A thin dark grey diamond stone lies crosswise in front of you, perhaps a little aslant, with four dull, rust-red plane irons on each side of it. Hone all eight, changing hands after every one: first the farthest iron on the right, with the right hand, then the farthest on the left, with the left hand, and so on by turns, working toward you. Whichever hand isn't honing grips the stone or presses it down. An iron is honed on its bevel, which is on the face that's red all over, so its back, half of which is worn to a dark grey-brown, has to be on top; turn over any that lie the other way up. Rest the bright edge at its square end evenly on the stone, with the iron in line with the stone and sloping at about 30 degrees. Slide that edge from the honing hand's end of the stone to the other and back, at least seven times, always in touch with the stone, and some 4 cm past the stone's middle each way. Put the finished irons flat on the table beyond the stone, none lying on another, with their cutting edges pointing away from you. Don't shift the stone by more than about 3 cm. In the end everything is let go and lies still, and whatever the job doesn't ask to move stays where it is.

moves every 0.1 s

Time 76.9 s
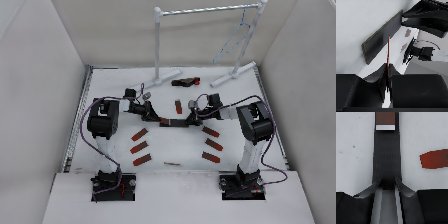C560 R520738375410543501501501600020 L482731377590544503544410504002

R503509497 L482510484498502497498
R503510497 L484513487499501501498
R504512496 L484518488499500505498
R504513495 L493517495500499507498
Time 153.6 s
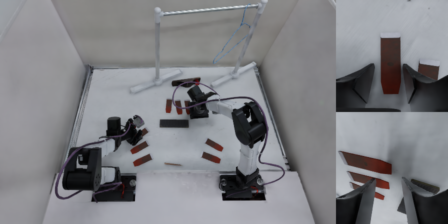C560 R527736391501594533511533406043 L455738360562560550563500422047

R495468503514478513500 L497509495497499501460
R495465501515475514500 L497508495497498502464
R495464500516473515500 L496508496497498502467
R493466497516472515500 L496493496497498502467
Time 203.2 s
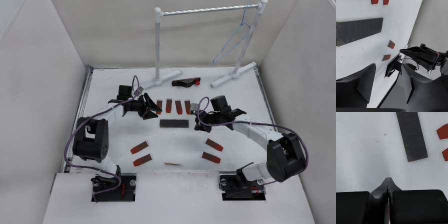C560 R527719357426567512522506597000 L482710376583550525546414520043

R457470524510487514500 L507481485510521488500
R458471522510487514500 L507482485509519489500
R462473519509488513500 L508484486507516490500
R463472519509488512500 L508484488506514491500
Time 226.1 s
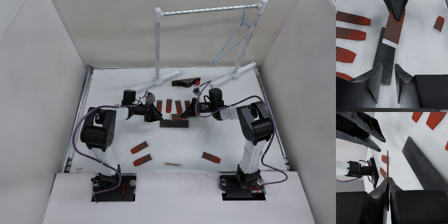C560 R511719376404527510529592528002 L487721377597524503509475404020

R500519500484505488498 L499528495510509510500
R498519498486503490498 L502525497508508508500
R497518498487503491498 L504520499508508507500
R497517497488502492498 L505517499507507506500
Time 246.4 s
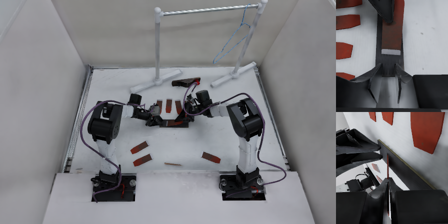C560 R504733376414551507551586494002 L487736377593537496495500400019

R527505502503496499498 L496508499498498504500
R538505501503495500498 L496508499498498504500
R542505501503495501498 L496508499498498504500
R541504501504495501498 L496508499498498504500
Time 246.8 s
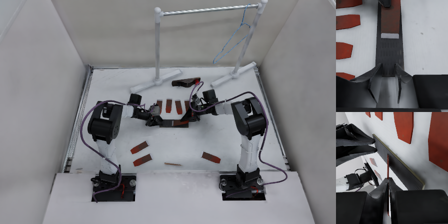C560 R512733377413549505549587494002 L487736377593537496495500400019

R534504500504495500498 L496508499498498504500
R527504498504496500498 L496508499498498504500
R521503498504496500498 L496508499498498504500
R518503500504497499498 L496508499498498504500
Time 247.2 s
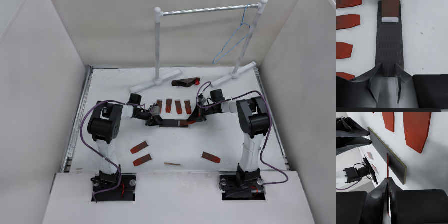C560 R522734376412547503547588496002 L487736377593537496495500400019

R516503501504498499498 L496508499498498504500
R514503502504498499498 L496508499498498504500
R513503502504499499498 L496508499498498504500
R513503503504499499498 L496508499498498504500
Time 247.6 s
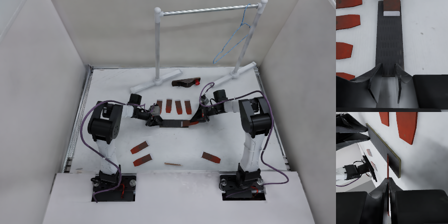C560 R525734376411546502546589496002 L487736377593537496495500400019

R510503504504499498498 L496508499498498504500
R508501503504499499498 L496508499498498504500
R506499504504499500498 L496508499498498504500
R505499504504499500498 L496508499498498504500
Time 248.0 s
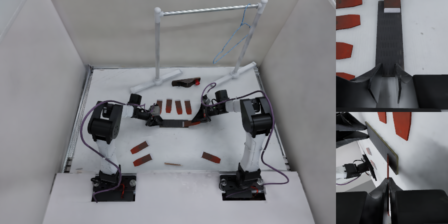C560 R527734375411546502546589496002 L487736377593537496495500400019

R504499504504499500498 L496508499498498504500
R503499505504499500498 L496508499498498504500
R502499505504499500498 L496508499498498504500
R501499505504499500498 L496508499498498504500
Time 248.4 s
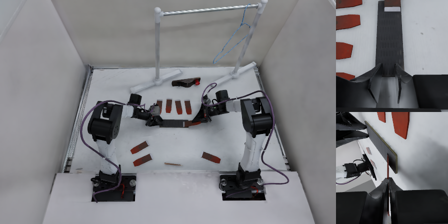C560 R528734375411546502546589496002 L487736377593537496495500400019

R501499505504499500498 L496508499498498504500
R501499505503500500498 L496508499498498504500
R501499505 L496508499498498504500
R501499505 L496508499498498504500
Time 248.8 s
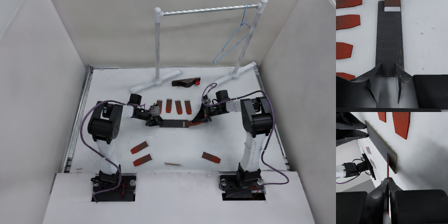C560 R528734375411545502545589498002 L487736377593537496495500400019

R501499505 L496508499498498504500
R500499504 L496508499498498504500
R500499503 L496508498498498504500
R499499502 L496508499498498504500
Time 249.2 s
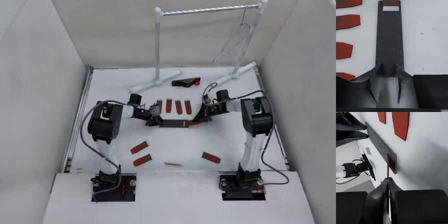C560 R528734376411546503545589498002 L487736377593537496495500400019

R499499502 L496508499498498504500
R499499502 L496508499498498504500
R499499502 L496508499498498504500
R499499502 L496508499498498504500
L496508499498498504500
L496508498498498504500
L496508498498498504500
L496508499498498504500
L496508499498498504500
R499500502502500500498 L496508499498498504500
R498502503503500499498 L496508499498498504500
R491503505503501498498 L496508499498498504500
R486504507502502496498 L496508499498498504500
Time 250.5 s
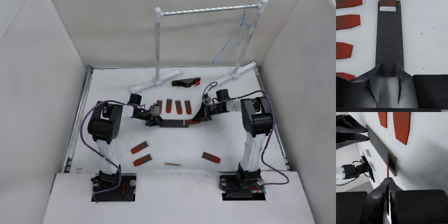C560 R528734378411546505546589499002 L487736377593537496495500400019

R480503506502502496498 L496508499498498504500
R476503503501501496498 L496508499498498504500
R474503501501500497498 L496508499498498504500
R474503499500501497498 L496508499498498504500
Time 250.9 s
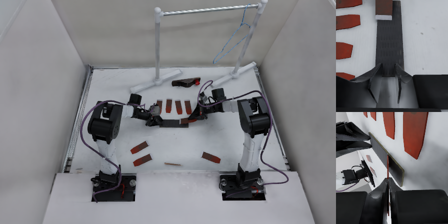C560 R522733380412547507547588501002 L487736377593537496495500400019

R474503498499501497498 L496508499498498504500
R475503497499502497498 L496508499498498504500
R475503496498502497498 L496508499498498504500
R475503495498502497498 L496508499498498504500
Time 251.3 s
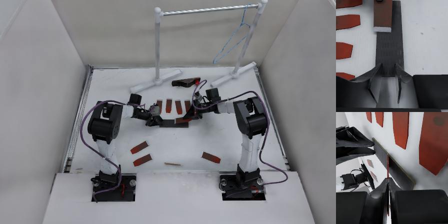C560 R515733380413549508549587502002 L487736377593537496495500400019

R475503495497503497498 L496508499498498504500
R475503494497503498498 L496508499498498504500
R475502494497504498498 L496508499498498504500
R475502494497504498498 L496508499498498504500
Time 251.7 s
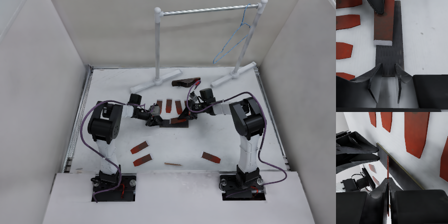C560 R507733380414550510551586500002 L487736377593537496495500400019

R476502494497505498498 L496508499498498504500
R478502495497505498498 L496508499498498504500
R500505493497500499498 L496508499498498504500
R521507490496496500498 L496508499498498504500
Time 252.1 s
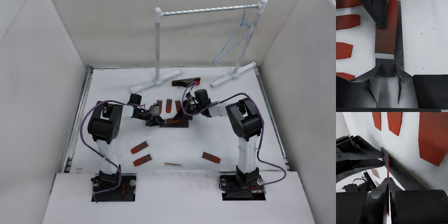C560 R502733379415552512552585498002 L487736377593537496495500400019

R532509489496494500498 L496508499498498504500
R542509488496492501498 L496508499498498504500
R547508486496492502498 L496508499498498504500
R547508484497491502498 L496508499498498504500
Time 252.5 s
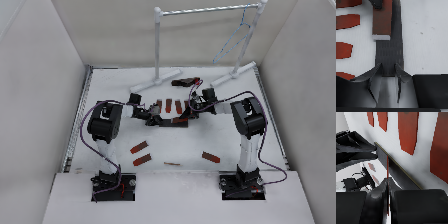C560 R513733381414550510550587499002 L487736377593537496495500400019

R549508483497493502498 L496508498498498504500
R549507482498493502498 L496508498498498504500
R539507482497494502498 L496508499498498504500
R518506486498496500498 L496508499498498504500
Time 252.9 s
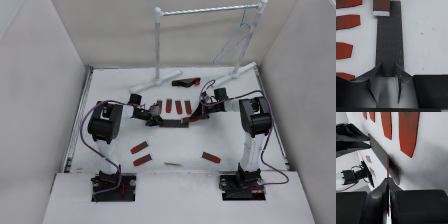C560 R526733381412547508547588501002 L487736377593537496495500400019

R496505490498498499498 L496508499498498504500
R483505492498498498498 L496508499498498504500
R476504492498498497498 L496508499498498504500
R473504492498499497498 L496508499499498504500
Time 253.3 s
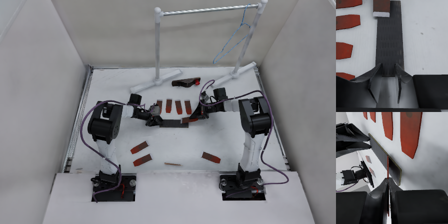C560 R524733381412547508547588502002 L487736377593537496495500400019

R473504493497500497498 L496508499499499504500
R474504494497501497498 L496508499499499504500
R475504494497501498498 L496508499499498504500
R475504494497502498498 L496508499499498504500
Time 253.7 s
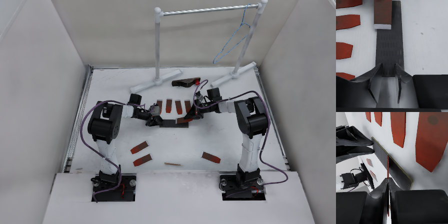C560 R516733381413549508549587502002 L487736377593537496496500400019

R475503494497502498498 L496508499498498504500
R476503494497503498498 L496508499498498504500
R476503494497503498498 L496508499499498504500
R477503494497504498498 L496508499499499504500
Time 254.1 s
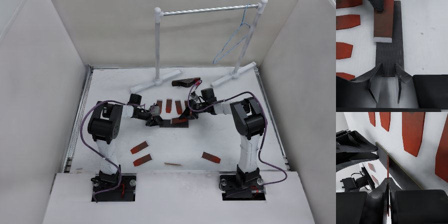C560 R509733380414550510550586501002 L487736377593537496496500400019

R476503494497504498498 L496508499499498504500
R477503494497505498498 L496508499499498504500
R478503494497505499498 L496508499499498504500
R500505492496500499498 L496508499499498504500
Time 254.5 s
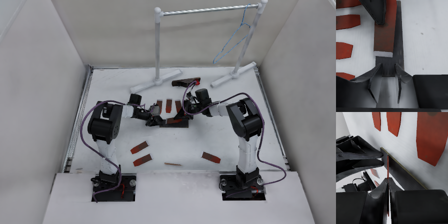C560 R502733380415552512552586499002 L487736377593537496496500400019

R521508489495496500498 L496508499499498504500
R533510488495493500498 L496508499499498504500
R542509487495492501498 L495508499498498504500
R547509485496492502498 L495508499499499504500
